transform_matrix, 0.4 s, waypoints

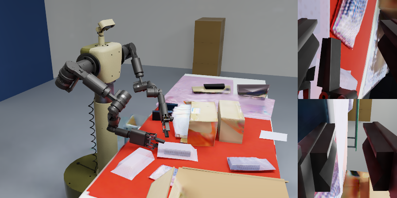R 507 -245 66, 99 -2 -10, 10 3 99, 21. L 525 -198 123, 40 -80 -44, 19 -40 90, 47. Camera 949 -1675 896, -32 88 -34, 94 34 0
right matrix: 0.016 0.105 0.994 0.507 0.999 0.029 -0.019 -0.245 -0.031 0.994 -0.104 0.066; gripper: 0.021
left matrix: 0.898 0.186 0.399 0.525 0.440 -0.398 -0.805 -0.198 0.009 0.898 -0.439 0.123; gripper: 0.047

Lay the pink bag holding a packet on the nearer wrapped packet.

right matrix: 0.016 0.106 0.994 0.507 0.999 0.029 -0.019 -0.245 -0.031 0.994 -0.105 0.066; gripper: 0.000
left matrix: 0.903 0.224 0.366 0.505 0.429 -0.467 -0.773 -0.162 -0.002 0.855 -0.518 0.126; gripper: 0.060
